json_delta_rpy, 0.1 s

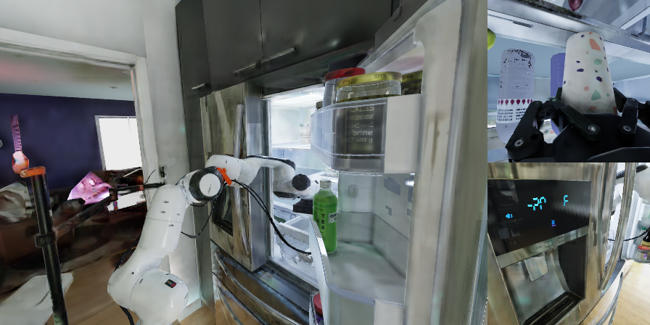R 838 42 291, 79 39 -48, -44 90 1, 80. Camera -75 -583 661, 59 79 -15, 80 -60 -4

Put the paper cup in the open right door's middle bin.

{"arm": {"grip": 0.92}}
